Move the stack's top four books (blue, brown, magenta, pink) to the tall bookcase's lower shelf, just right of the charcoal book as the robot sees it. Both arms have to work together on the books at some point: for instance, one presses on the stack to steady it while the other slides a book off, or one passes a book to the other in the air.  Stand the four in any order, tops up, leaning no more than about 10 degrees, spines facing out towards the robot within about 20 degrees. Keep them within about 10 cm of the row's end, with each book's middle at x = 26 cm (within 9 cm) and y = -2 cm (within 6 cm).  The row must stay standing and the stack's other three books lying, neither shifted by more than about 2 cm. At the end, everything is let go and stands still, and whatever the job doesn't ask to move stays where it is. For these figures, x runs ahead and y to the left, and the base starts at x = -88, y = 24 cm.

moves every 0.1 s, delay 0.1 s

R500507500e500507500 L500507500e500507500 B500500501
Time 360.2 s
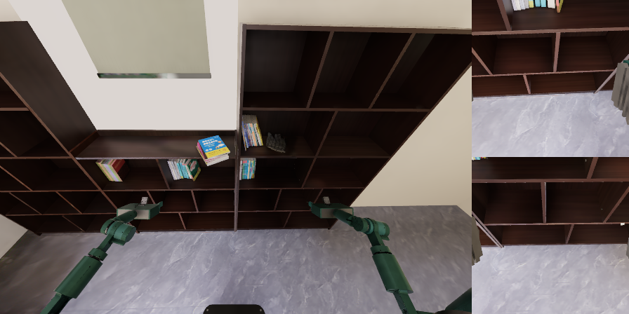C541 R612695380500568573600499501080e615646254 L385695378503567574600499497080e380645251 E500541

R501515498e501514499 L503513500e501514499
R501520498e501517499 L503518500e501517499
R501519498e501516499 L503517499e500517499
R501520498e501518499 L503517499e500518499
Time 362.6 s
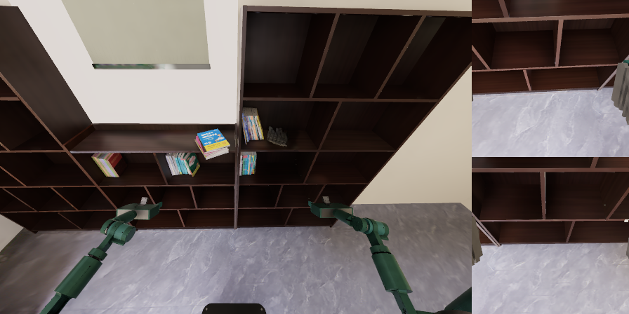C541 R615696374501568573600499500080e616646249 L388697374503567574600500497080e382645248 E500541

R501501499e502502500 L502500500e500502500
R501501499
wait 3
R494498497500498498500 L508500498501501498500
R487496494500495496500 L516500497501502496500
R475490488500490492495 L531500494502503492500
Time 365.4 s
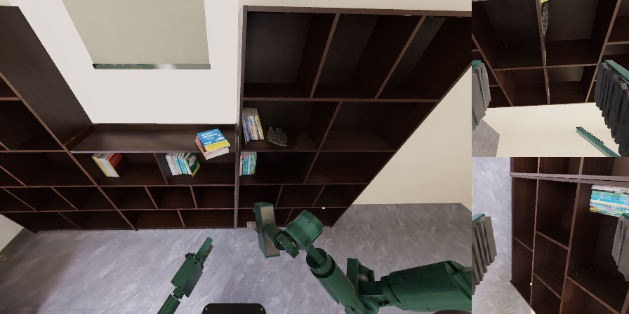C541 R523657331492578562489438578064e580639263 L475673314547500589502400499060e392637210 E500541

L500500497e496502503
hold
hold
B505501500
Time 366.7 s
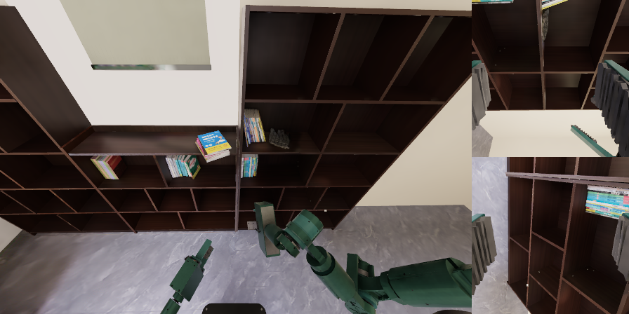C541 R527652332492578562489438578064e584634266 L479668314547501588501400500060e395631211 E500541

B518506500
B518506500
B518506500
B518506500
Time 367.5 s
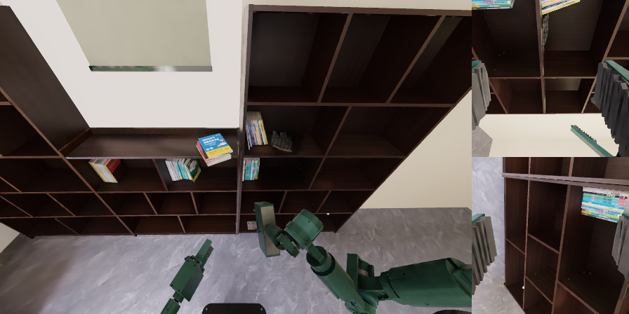C541 R527653336491578562489438577064e586635270 L479670318546501589501400500060e397633214 E500541

B518506500
B518506500
B518506500
B519506500
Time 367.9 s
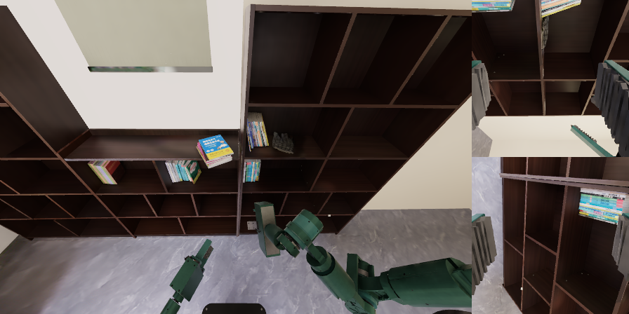C541 R523657333491578562489438577064e582639268 L475673315546501589501400500060e393637211 E500541

B519506500
B519506500
B518506500
B518506500
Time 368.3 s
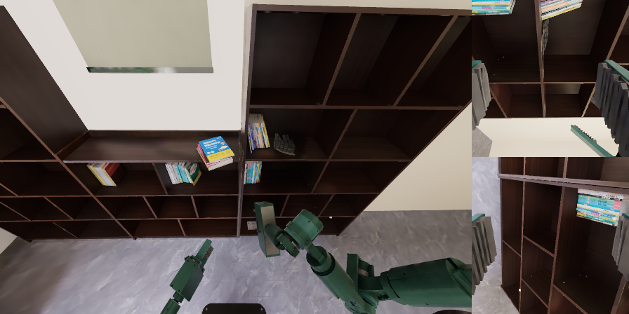C541 R522656332491578562488438577064e581639266 L475673313546501589501400500060e392636210 E500541

B518506500
B518506500
B519506500
B519506500
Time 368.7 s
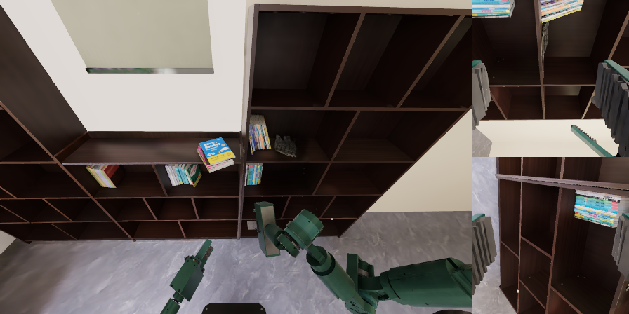C541 R526657330491578562489438577064e584639264 L478673311546501589501400500060e395637208 E500541

B519506500
B518506500
B518506500
B518506500
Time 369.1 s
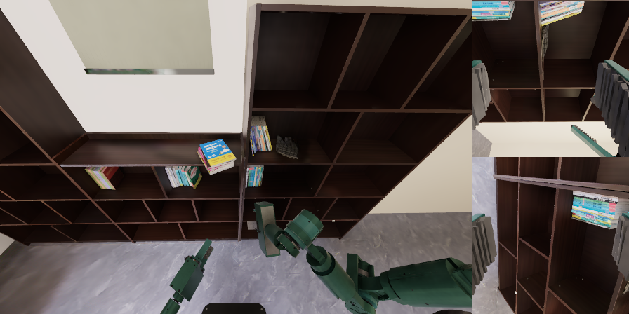C542 R523658332491578562489438578064e582640266 L476674313546501589501400500060e392638210 E500541

B518506500
B519506500
B519506500
B519506500
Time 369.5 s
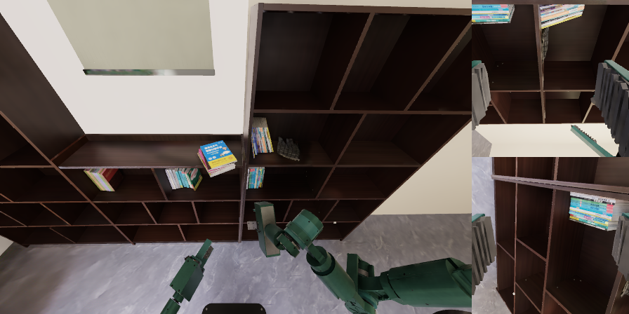C541 R526659335491578562489438578064e584642269 L478676316546501589501400500060e395639213 E500541

B519506500
B518506500
B518506500
B518506500
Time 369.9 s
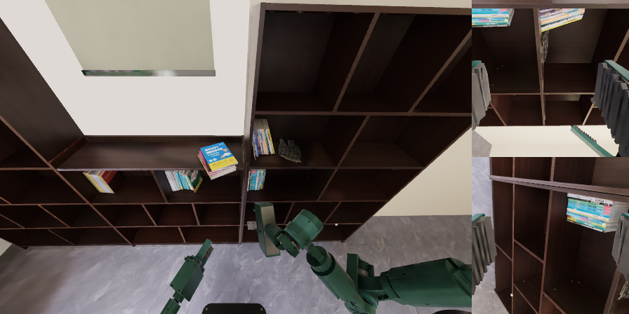C541 R522660336492578562490438578064e580642269 L474676318547501588501400500060e390639215 E500541

B518506500
B518506500
B519506500
B519506500
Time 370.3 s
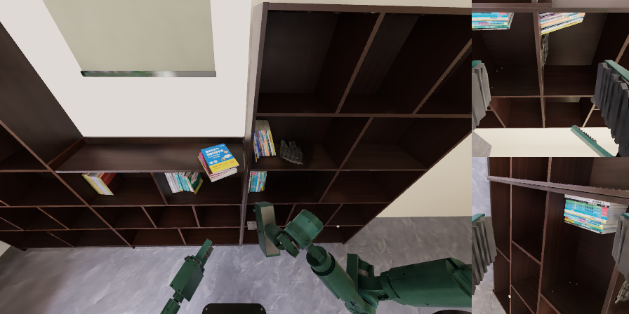C541 R523654336491578562488438577064e581637270 L475671317546501589501400500060e392634213 E500541

B519506500
B519506500
B518506500
B518506501
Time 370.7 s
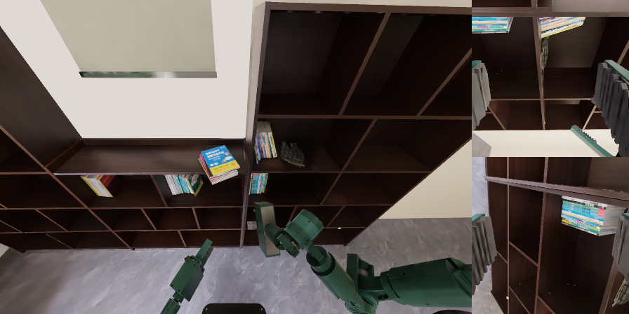C542 R521655335491578562489438578064e579637269 L473671317546501589501400500060e390634213 E500541

B518506501
B518506500
B518506500
B519506500
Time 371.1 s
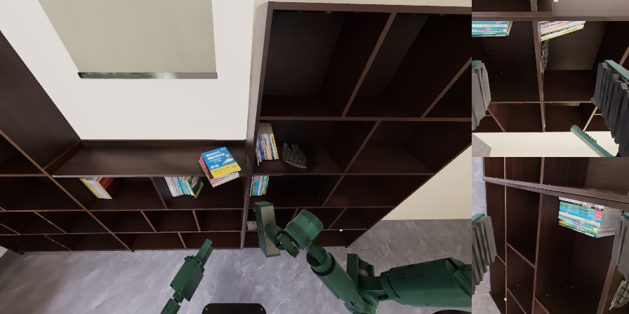C542 R521658331492578562489438578064e579640265 L473674313547501588501400500060e389638210 E500541

B519506500
B519506500
B519506500
B518506500
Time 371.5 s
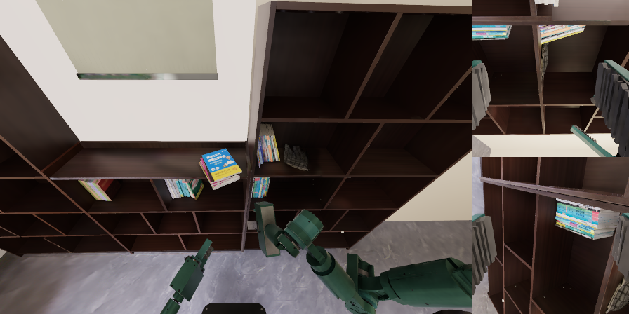C542 R522655334491578562489438578064e580637268 L474672316546501589501400500060e391635213 E500541

B518506500
B518506500
B518506500
B518506500
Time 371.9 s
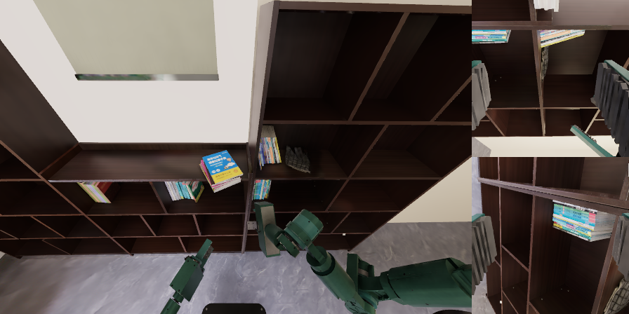C541 R520652335491578562489438578064e578634269 L472668316546501589501400500060e389632213 E500541

B519506500
B519506500
B519506500
B519506500
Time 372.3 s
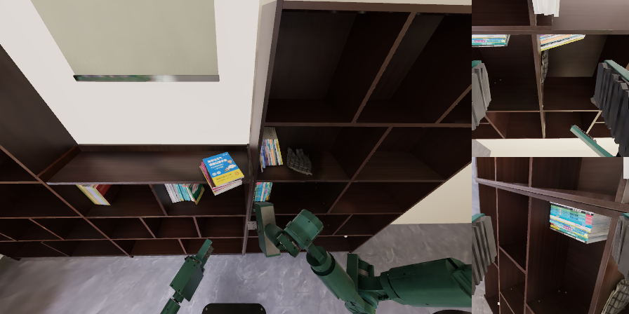C541 R525656337492578562489438578064e583638271 L477672319546501589501400500060e393635216 E500541

B518506500
B518506500
B518506500
B518506500
